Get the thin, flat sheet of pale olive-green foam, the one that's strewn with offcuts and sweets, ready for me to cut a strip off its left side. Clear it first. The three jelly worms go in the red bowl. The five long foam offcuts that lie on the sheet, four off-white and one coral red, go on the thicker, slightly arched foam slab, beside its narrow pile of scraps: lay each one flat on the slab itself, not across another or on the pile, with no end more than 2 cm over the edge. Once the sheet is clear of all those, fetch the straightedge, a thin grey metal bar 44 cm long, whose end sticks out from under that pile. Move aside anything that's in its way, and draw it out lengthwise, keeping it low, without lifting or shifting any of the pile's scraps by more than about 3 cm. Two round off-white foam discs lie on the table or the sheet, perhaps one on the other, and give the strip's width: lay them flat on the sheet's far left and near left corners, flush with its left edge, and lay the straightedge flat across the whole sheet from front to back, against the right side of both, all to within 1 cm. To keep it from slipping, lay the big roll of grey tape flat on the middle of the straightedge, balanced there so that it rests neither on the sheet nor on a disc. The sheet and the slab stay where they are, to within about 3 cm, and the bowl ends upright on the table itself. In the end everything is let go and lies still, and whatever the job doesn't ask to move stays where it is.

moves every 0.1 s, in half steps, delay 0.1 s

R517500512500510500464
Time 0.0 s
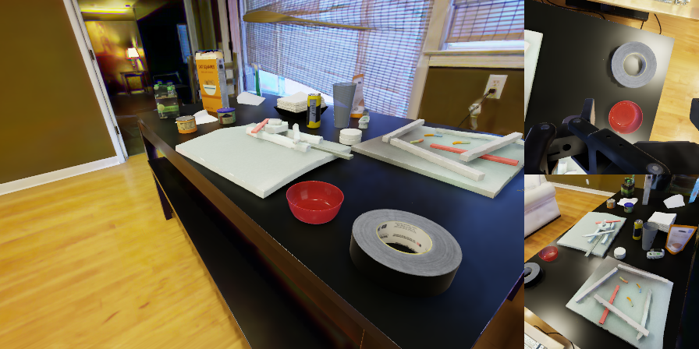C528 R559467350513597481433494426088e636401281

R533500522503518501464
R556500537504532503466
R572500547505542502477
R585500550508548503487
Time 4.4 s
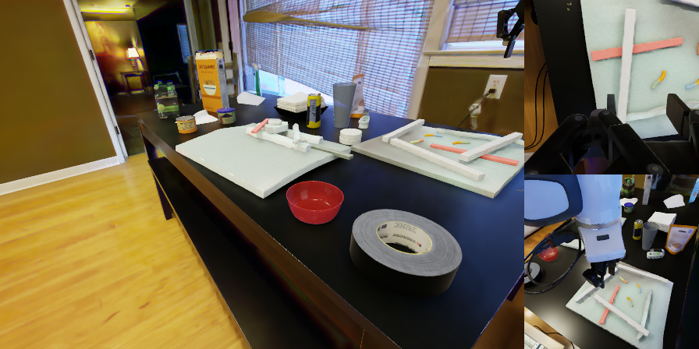C528 R654520415500600499451501587051e631401310

R507600505501506502500
R506600504
R508600503
R508600503502502499500
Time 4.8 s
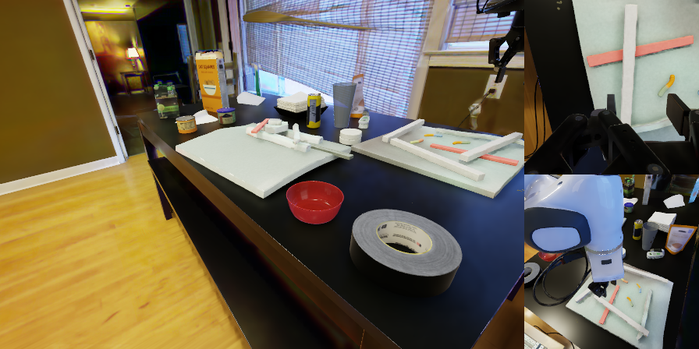C528 R654534416500600499454501589051e630404319

R507600501
R505594502
R501584502
R499570503
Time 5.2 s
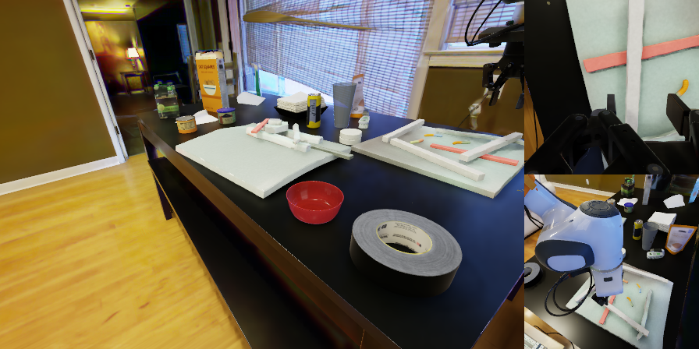C528 R655549416501600499456501590051e629408329

R501546502
R501536502
R502528504
R500526504
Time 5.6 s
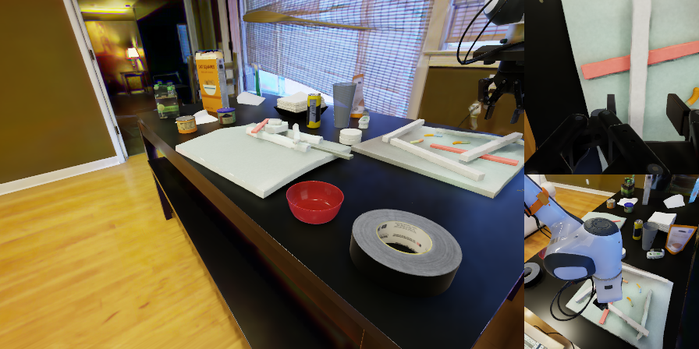C528 R655557415501600499456502590051e628411335

R500526504
R500524504
R501524506
R501522506
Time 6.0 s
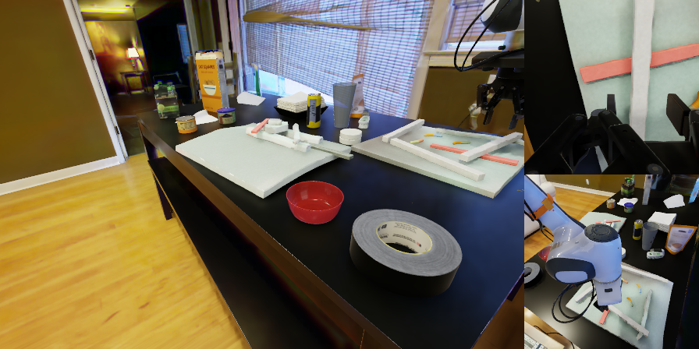C528 R655560415501600499456501590051e628413337

R499520507
R500516509
R500512509
R502506508
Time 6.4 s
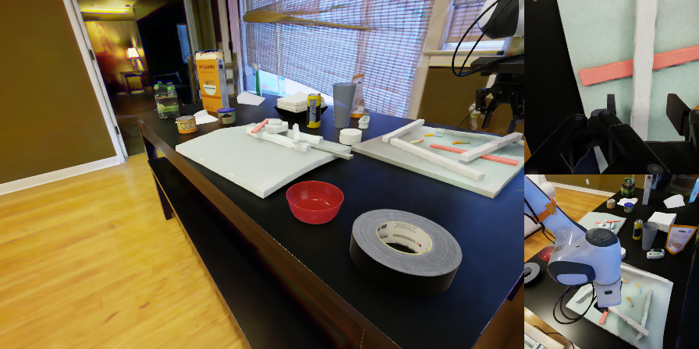C528 R655563415501600499456502590051e628414339

R502504508
R501502506
R499502507
R501502506
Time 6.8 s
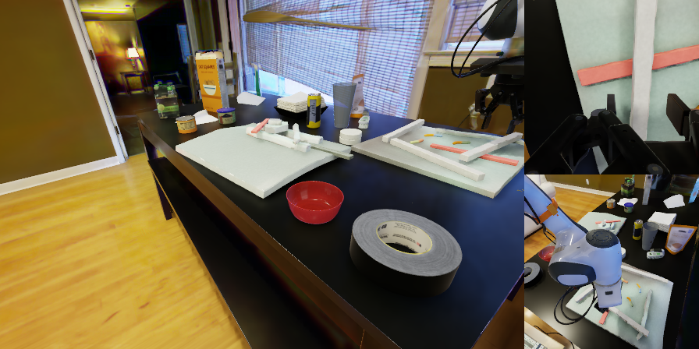C528 R655563415501600499455501589051e628414339

R500502504
hold
hold
hold
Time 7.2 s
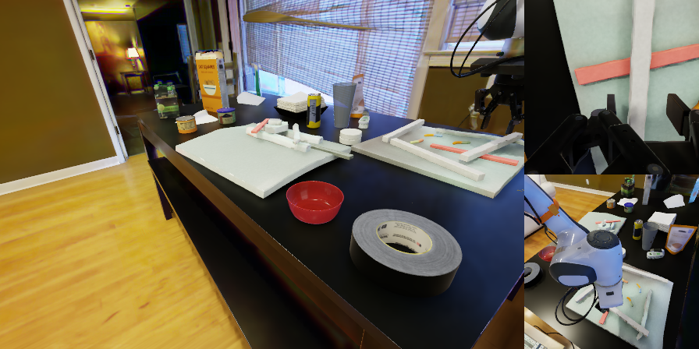C528 R655564416500600500455500589051e628415340

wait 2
R499518503
R496538506
R496552506
R496556506
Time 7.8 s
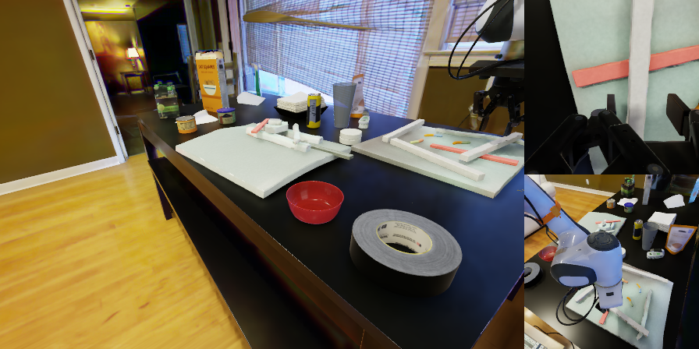C528 R655566416500600500455500589051e628416341

R499552507
R501542506
R501528506
R502522504
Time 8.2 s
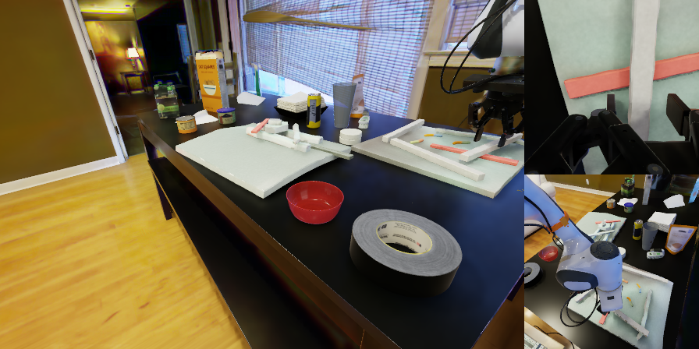C528 R654573417500600500455500589051e628420347

R501518502
R501518502
R500518500
R500520500
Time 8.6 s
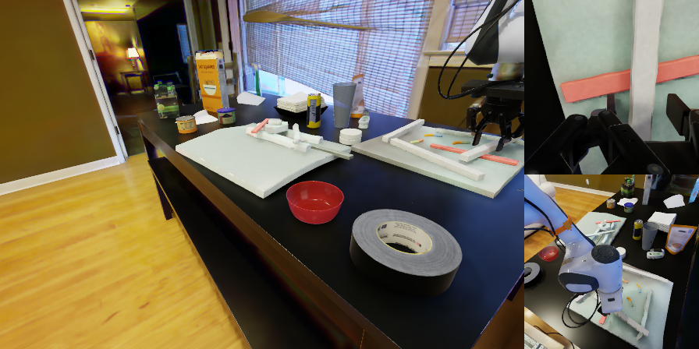C528 R654576417500600500455500589051e629422349

R500514500
R501508502
hold
hold
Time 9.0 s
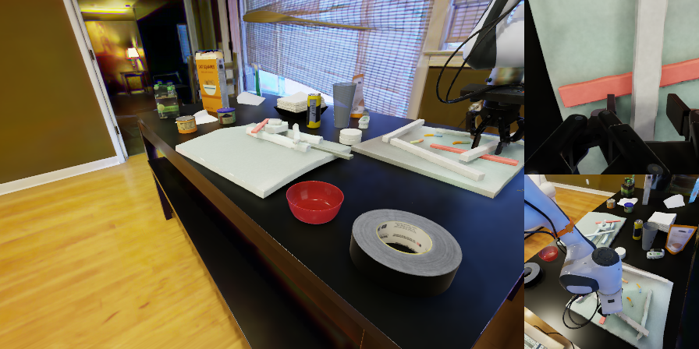C528 R654579417501600500455500589051e629423350

hold
hold
hold
R499500498501502502460
R499500498501502502460
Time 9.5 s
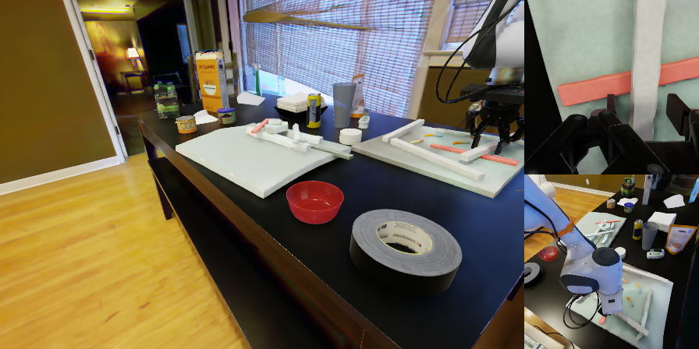C528 R654579417501600500455500589051e629423350

R501500497500500500460
R502498499500500500461
R499498498500500500471
R499498498500500500480
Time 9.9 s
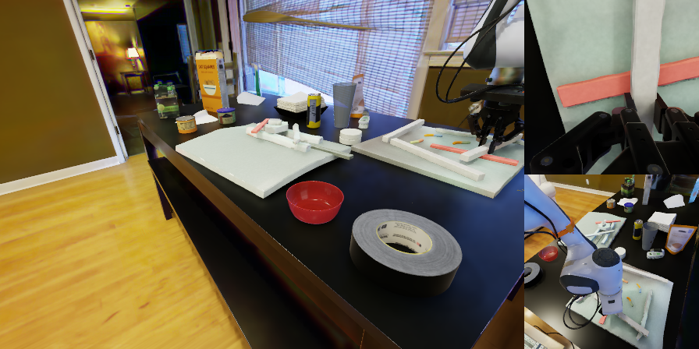C528 R654579417500600500455500589019e629423350

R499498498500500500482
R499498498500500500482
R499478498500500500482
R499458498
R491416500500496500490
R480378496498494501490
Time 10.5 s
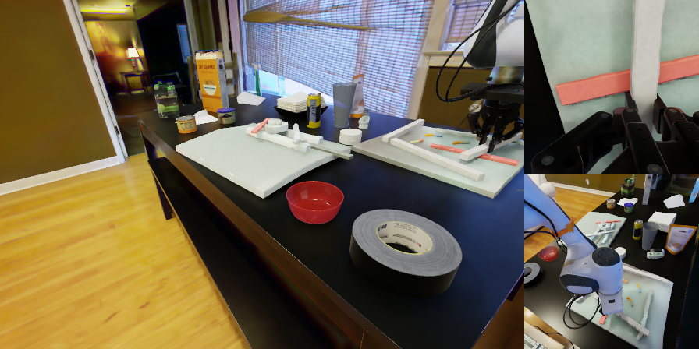C528 R654577418500600501455499589018e629422349

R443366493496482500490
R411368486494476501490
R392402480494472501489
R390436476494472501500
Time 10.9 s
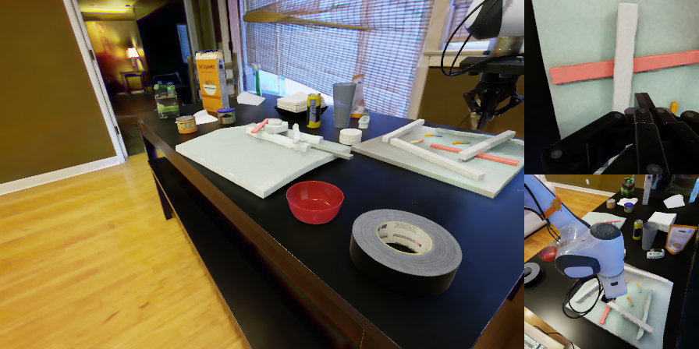C528 R647561422500600503445498584000e626415340

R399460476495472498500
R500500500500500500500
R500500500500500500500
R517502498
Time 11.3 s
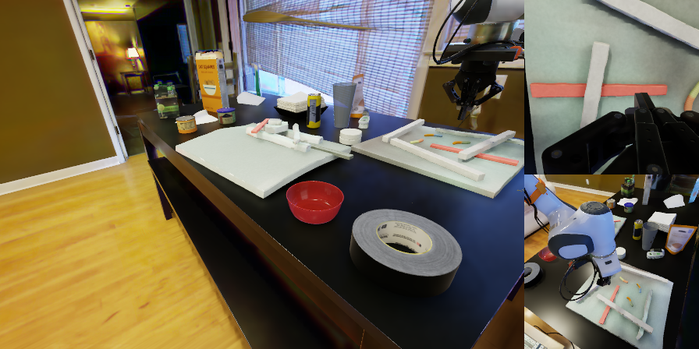C528 R635555422499600503436497577000e623411335

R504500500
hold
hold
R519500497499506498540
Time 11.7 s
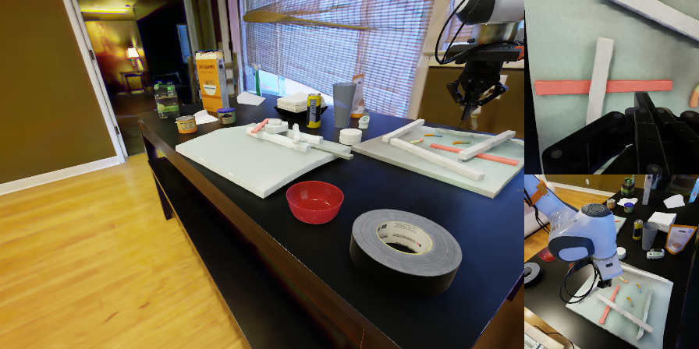C528 R637556422499600503437497578000e624412335

R538502497497510499540
R560504495496516497540
R572508493495520498540
R557508494495518498530
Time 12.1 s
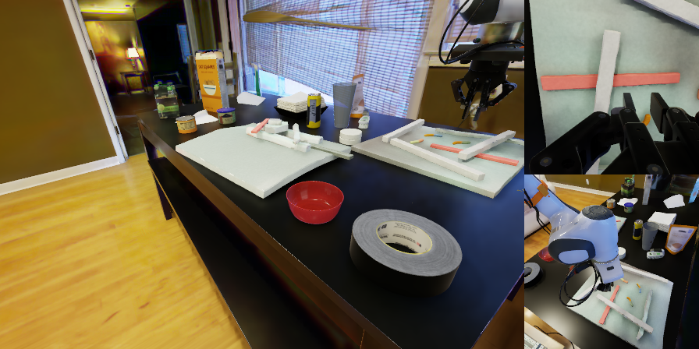C528 R642556422499600503440497580026e625412335

R547512495496518500521
R538516497496516500511
R526514498496512500500
R524518499496512500500
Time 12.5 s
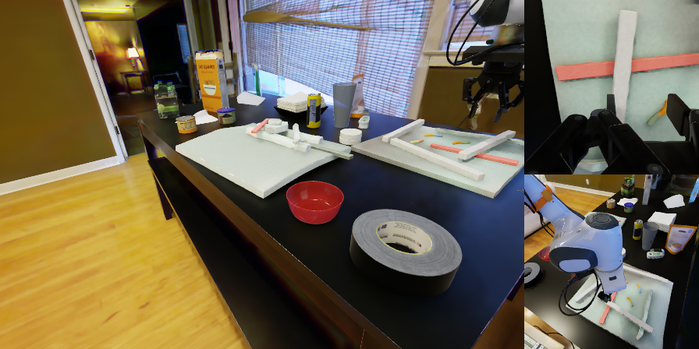C528 R649557421500600502445498583052e627412336

R521522501496510500500
R519522502496510500500
R517522503497508499500
R517522503497508499500
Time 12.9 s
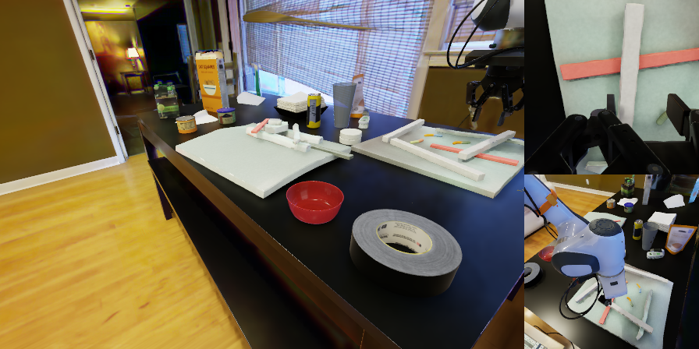C528 R652559420500600501448499585052e627414338

R516520505497506499500
R516520505499506498500
R514518506
R512512505
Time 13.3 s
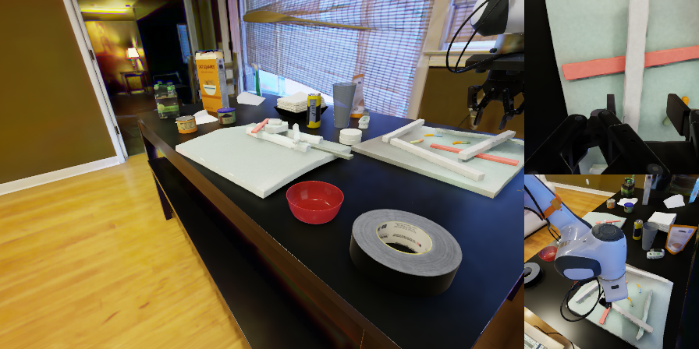C528 R653562420500600500449500586052e627415340

R509508505
R507504505
R505504506
R505504506
R504504504
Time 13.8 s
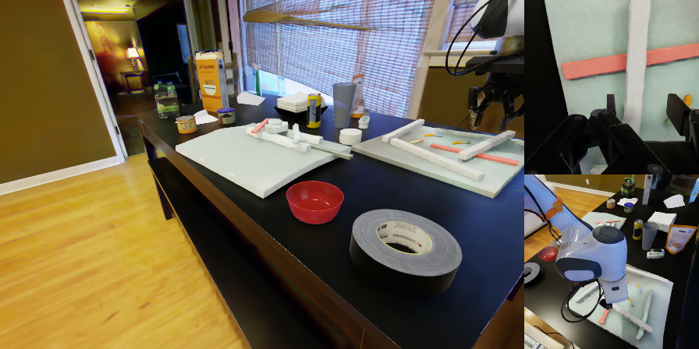C528 R654563420500600500450500586052e627416341

R504502503
hold
hold
hold
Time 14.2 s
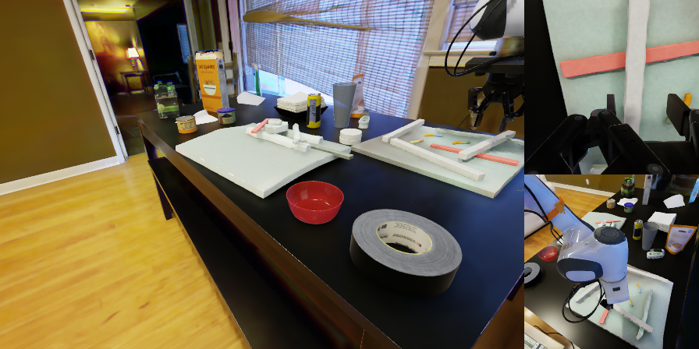C528 R654563421500600500450500587052e627416342

hold
R500520500
R501540502498502501500
R501538502
R500544504
R498544505
